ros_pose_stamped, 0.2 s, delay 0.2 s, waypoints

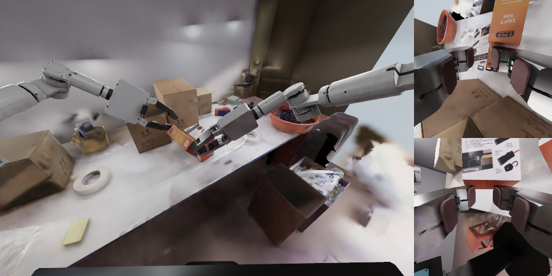R 517 55 207, -9 82 -56, 40 -49 -78, 45. L 679 180 255, 23 -75 -62, -54 43 -72, 45. Base. Camera 56 2 638, 79 1 -62, -1 -100 -2
right_pose: {position: {x: 0.5168, y: 0.0548, z: 0.2067}, orientation: {x: -0.860, y: -0.203, z: -0.057, w: 0.464}}
right_gripper: {position: 0.0452}
left_pose: {position: {x: 0.6788, y: 0.1805, z: 0.2550}, orientation: {x: 0.309, y: -0.847, z: 0.433, w: 0.022}}
left_gripper: {position: 0.0447}
base: {forward: 0.0000, left: 0.0000, turn_left: 0.000}

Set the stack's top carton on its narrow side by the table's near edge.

right_pose: {position: {x: 0.5019, y: 0.0600, z: 0.1867}, orientation: {x: -0.843, y: -0.175, z: -0.052, w: 0.506}}
right_gripper: {position: 0.0445}
left_pose: {position: {x: 0.6688, y: 0.1806, z: 0.2400}, orientation: {x: 0.304, y: -0.851, z: 0.427, w: 0.027}}
left_gripper: {position: 0.0442}
base: {forward: 0.0003, left: -0.0002, turn_left: 0.000}
